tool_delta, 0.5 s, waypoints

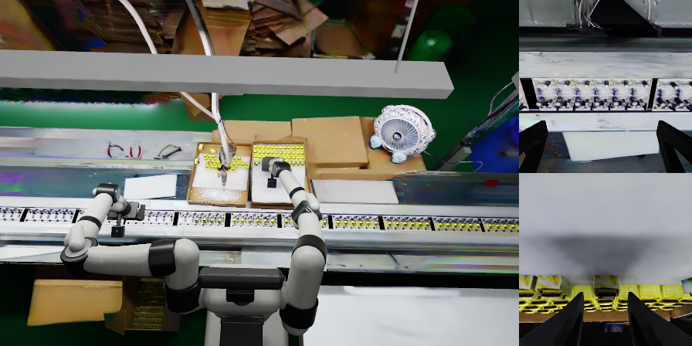R 88 1261 754, 2 79 61, -100 0 4, 36. L -497 1169 430, -1 100 0, -100 -1 2, 89. Camera 1288, 2 88 48, 100 -2 0

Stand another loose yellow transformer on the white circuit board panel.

R501500504500499500501 L500500500500500500500
